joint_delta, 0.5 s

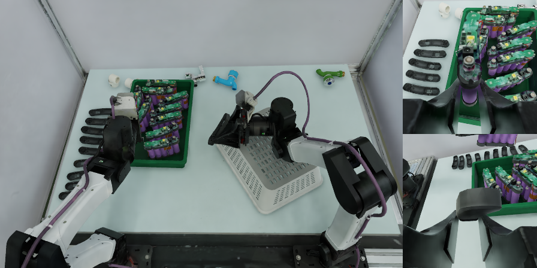R joints 24 100 50 49 -64 10, 307 8 199, 2 100 -2, 98 -2 -19, 26. L joints -17 61 39 3 -24 -1, 349 271 212, 94 14 -30, 11 -99 -11, 21. Camera -177 4 963, 54 6 -84, 2 -100 -6

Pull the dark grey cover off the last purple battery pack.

R504546545525444422474 L553486542383508418479
